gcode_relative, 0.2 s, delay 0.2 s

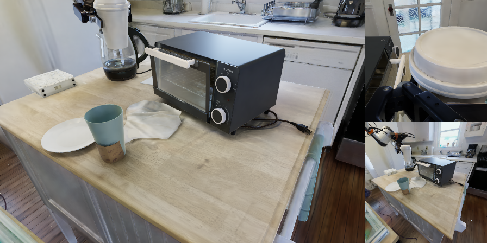R 490 -57 300, -27 -90 -34, -95 30 -3, 79. Camera 20 -559 406, 70 47 -54, 53 -85 -4

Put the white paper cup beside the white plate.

G91 G1 X-8.8 Y13.6 Z-10.5 A0.1 B-0.1 C-1.0 S78.2
